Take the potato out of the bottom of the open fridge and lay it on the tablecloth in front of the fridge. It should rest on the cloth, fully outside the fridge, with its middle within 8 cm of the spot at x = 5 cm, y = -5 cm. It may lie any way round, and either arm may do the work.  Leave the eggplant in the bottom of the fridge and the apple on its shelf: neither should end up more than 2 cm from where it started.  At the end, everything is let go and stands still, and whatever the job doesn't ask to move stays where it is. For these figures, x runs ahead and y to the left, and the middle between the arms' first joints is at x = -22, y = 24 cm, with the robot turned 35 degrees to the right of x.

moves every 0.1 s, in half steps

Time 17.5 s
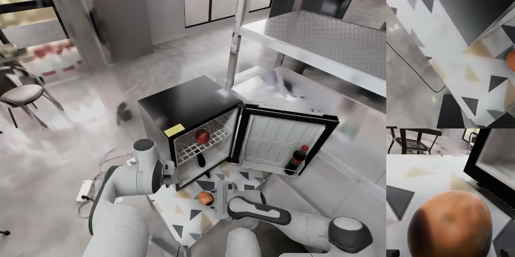C546 R525763371421556523507470595076e621671287 L462695356501600499600499507078e468610241

R508462488
R511442478
R508416468
R506402457
R502414455496504498500
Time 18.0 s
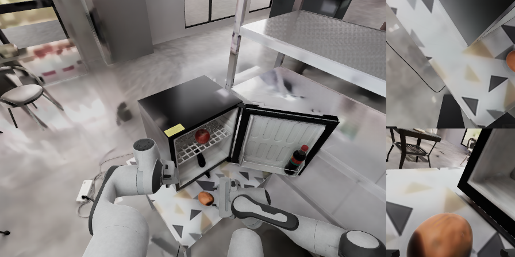C546 R527751370419553525508467594076e621668277 L462695356501600499600499507078e468610241

R499432457493504498500
R495464465492502496500
R494484477490502498500
R493498485490502498500
R494502489490502498500
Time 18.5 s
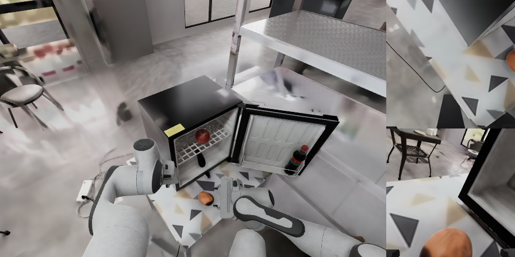C546 R527744367419554525508467594076e619662269 L462695356501600499600499507078e468610241

R494502492493502498500
R494502492493502498500e496486508
R495502494493502498500
R496502495
hold
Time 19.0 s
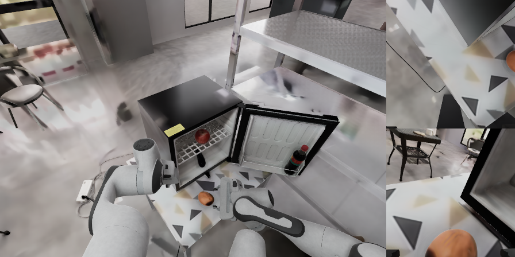C546 R527744365420555524508471595076e619661269 L462695356501600499600499507078e468610241

hold
hold
R498500504
R499498506
R501498504
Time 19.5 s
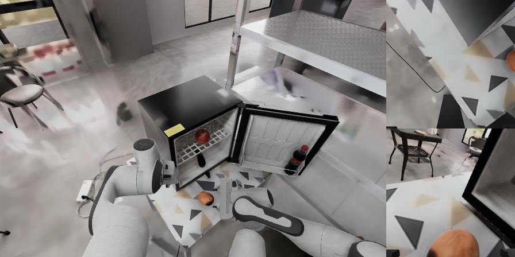C546 R526744365420555523508471595076e619660270 L462695356501600499600499507078e468610241

R501500504
hold
hold
hold
hold
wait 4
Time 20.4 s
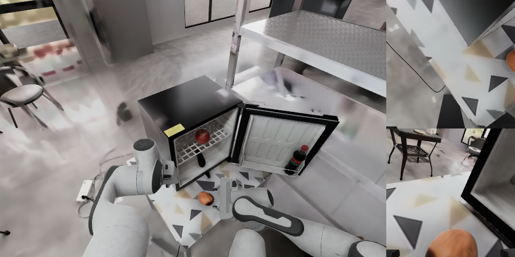C546 R526744365420555524508471595076e619660270 L462695356501600499600499507078e468610241

hold
hold
hold
hold
hold
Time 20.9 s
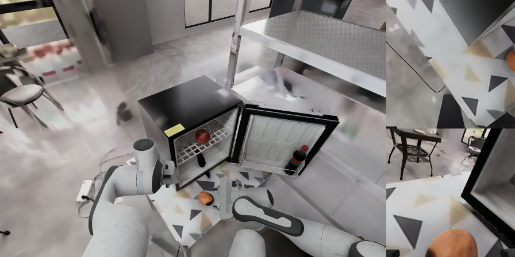C546 R526744365420555524508471595076e619660270 L462695356501600499600499507078e468610241

hold
hold
hold
hold
hold
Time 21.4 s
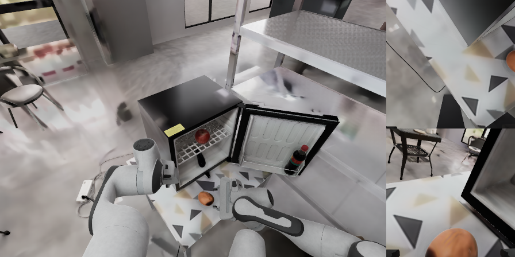C546 R526744365420555524508471595076e619660270 L462695356501600499600499507078e468610241

done
